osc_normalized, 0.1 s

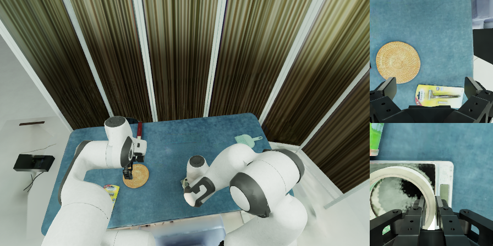R 314 -50 43, 0 -1 -100, -96 -27 0, 12. L 323 252 298, -3 0 -100, -100 1 3, 85. Camera -128 33 1139, 66 -3 -75, -4 -100 1

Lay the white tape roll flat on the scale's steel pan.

[0.003, -0.003, 0.000, 0.000, 0.000, 0.000, 0.89, 0.000, 0.000, 0.000, 0.000, 0.000, 0.000, -1.00]
